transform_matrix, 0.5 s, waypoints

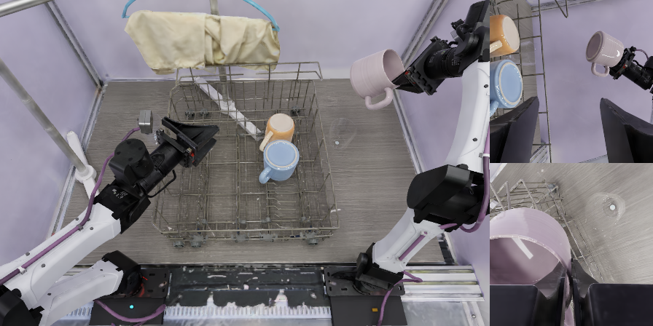R 409 -372 331, 65 14 -75, -44 -73 -52, 6. L 287 81 291, 80 -59 -4, -9 -19 98, 59. Camera -111 -6 856, 50 1 -87, -1 -100 -1
right matrix: 0.621 -0.439 0.649 0.409 -0.664 -0.734 0.139 -0.372 0.416 -0.518 -0.748 0.331; gripper: 0.006
left matrix: 0.588 -0.085 0.804 0.287 0.783 -0.190 -0.592 0.081 0.203 0.978 -0.045 0.291; gripper: 0.059

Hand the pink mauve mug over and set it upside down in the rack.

right matrix: 0.693 -0.297 0.657 0.408 -0.720 -0.330 0.611 -0.191 0.035 -0.896 -0.443 0.337; gripper: 0.000
left matrix: 0.628 -0.073 0.775 0.298 0.776 -0.010 -0.630 0.074 0.053 0.997 0.050 0.318; gripper: 0.060
